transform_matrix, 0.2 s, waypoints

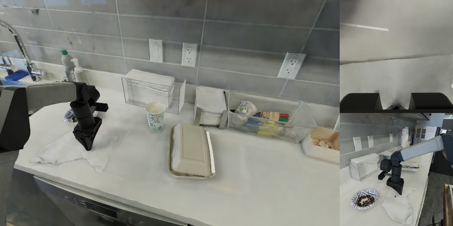R 397 75 15, 4 1 -100, 17 -99 0, 10. Camera 53 -374 564, 75 24 -62, 32 -95 2
matrix: 0.984 0.171 0.043 0.397 0.171 -0.985 0.012 0.075 0.045 -0.004 -0.999 0.015; gripper: 0.010

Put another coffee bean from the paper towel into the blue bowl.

matrix: 0.984 0.171 0.044 0.397 0.171 -0.985 0.012 0.075 0.045 -0.004 -0.999 0.015; gripper: 0.000
